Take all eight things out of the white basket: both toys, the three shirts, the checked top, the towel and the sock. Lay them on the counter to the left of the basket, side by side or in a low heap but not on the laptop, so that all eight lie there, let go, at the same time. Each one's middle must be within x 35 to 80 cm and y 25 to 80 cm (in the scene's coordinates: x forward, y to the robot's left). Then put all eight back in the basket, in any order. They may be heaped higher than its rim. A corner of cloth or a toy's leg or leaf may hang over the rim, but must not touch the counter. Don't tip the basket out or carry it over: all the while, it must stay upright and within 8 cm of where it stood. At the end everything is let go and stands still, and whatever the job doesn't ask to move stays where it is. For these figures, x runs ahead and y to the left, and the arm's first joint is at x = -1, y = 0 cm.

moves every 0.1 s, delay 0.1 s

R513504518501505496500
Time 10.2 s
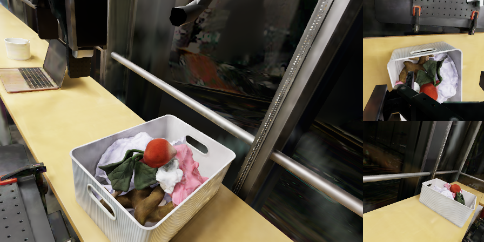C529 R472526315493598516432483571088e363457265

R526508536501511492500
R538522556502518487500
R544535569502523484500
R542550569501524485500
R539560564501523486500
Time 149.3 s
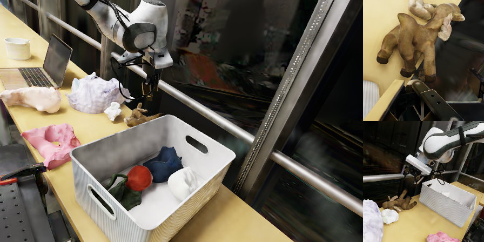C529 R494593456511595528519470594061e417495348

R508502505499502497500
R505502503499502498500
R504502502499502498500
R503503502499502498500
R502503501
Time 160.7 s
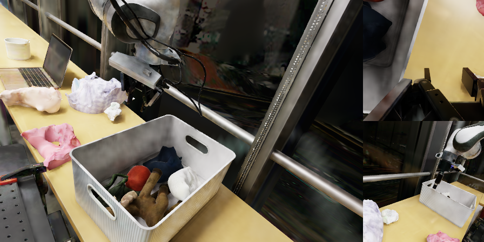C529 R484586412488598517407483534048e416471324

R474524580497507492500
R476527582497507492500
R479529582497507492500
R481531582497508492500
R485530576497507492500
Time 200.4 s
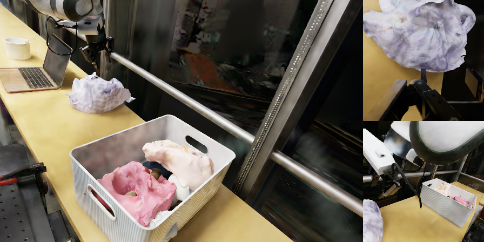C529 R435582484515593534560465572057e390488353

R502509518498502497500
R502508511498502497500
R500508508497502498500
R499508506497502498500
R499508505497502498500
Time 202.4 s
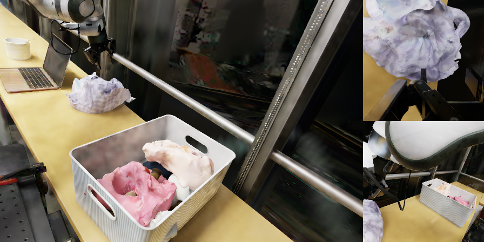C529 R436584490518593531560464571057e390499359

R500556496
R500565500502502499500
R500558504503501499500
R499547507504501500500
R499529508504500500500
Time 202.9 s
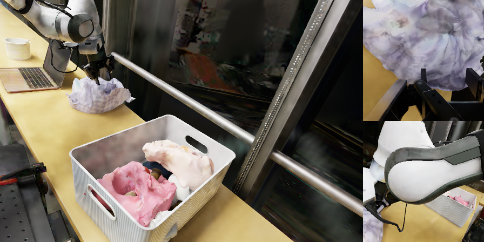C529 R436603487519594528561466572057e390504361

R499514510505500501500
R499504510505500501500
R499500510505501501500
R499500510504501501500
R499501509504501501500
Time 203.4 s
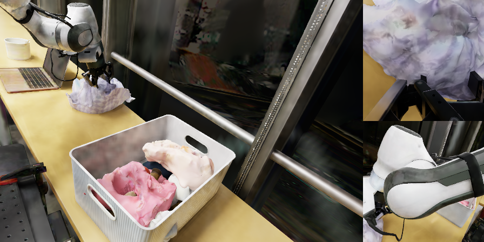C529 R436609487520594528561466572057e390507363

R499500509504500501460
R499500508503500501460
R499501506502500501460
R500502504502500501460
R501501504501500501467
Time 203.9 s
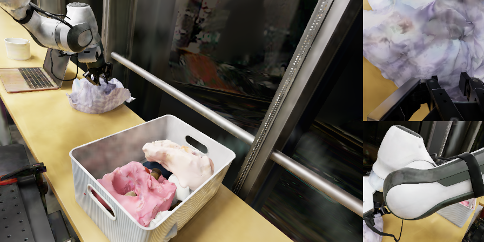C529 R436608488520593530561464570027e390508363

R501502503501500501477
R501502502500500501486
R500502501500499501490
R500502501500499500491
R500502500500499500491
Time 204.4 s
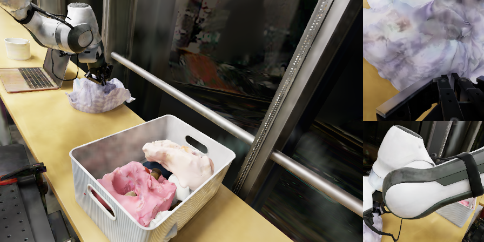C529 R436608489519593531562464570009e390508363

R500502500
hold
hold
hold
hold
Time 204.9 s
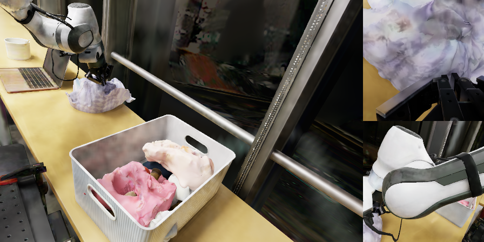C529 R436608489519593532562464570009e390508363

hold
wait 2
R501482496
R503463493500499500491
R508440481499494501491
R512420469499489501491
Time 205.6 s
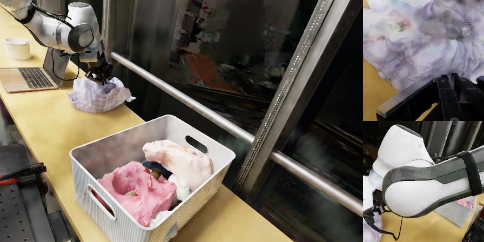C529 R436608489519593532561463570009e390508363

R515417452497477503491
R513421439495465505491
R511434432494460505491
R509444430494458505491
R505454432494458504491
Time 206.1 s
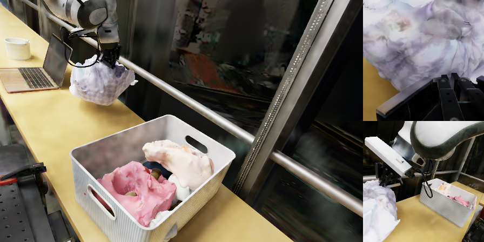C529 R447582480506593537532464587009e400489351

R502461434494458503491
R502465437494459503491
R503467439494459502491
R505468440494459502491
R507468441494459501491
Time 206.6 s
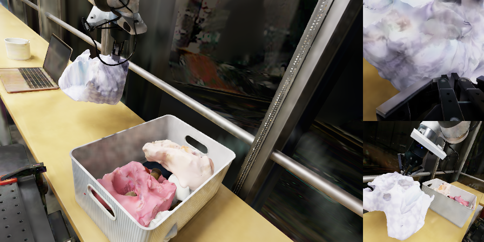C529 R454570460485595529483469593009e409479339

R509467444495459501491
R511467446495460500491
R513468446494460499491
R516470445493460498491
R517471445493460496491
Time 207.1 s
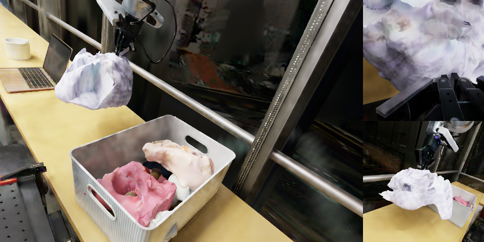C529 R459562445473595517442470576009e414476333

R519472445493460496491
R520473445493460495491
R521474445493460495491
R521475445493460494491
R521476444493460494491
